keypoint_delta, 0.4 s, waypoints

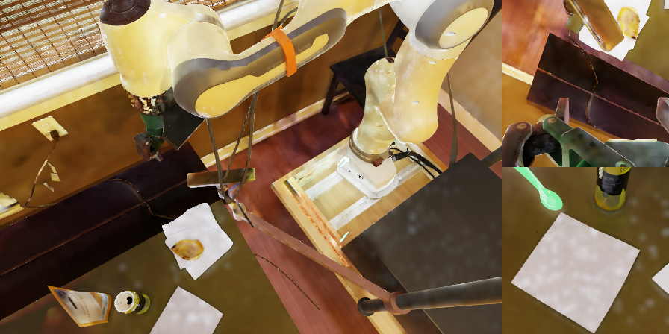R -183 595 362, -6 100 0, -54 -3 -84, 83. Camera 1040, 0 89 45, 100 0 0

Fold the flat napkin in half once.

R506530309510498500515502497
